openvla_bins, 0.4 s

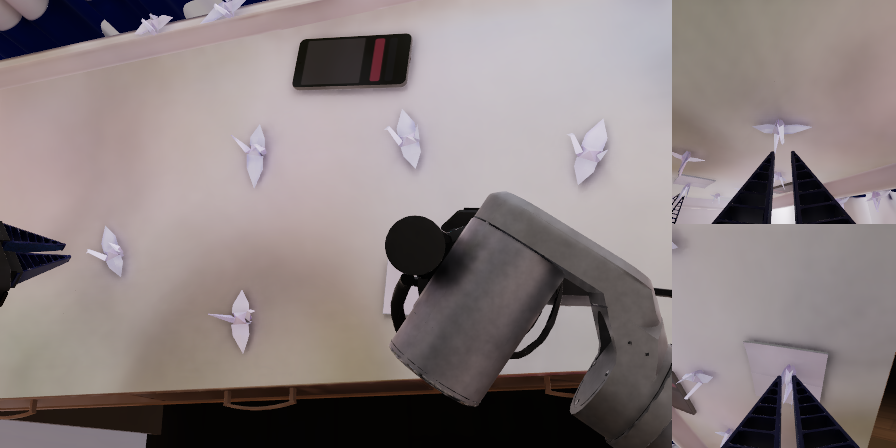R 130 55 699, 20 3 98, -2 100 -3, 13. L -344 37 845, 63 5 78, -53 -71 47, 18. Camera 726, -31 -33 -89

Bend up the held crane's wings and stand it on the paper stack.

127 128 128 128 128 128 3 128 128 128 128 128 128 43
